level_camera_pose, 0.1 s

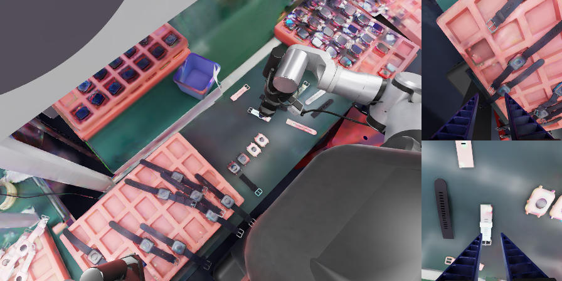R 200 815 401, 0 100 -1, -45 -1 -90, 31. L -171 696 -126, 0 100 -1, -27 1 96, 44. Camera 862, 0 94 33, 100 0 0
R550704350500600499455499410031 L457674219500600499473501596044

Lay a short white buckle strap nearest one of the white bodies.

R550703352500600500456500410033
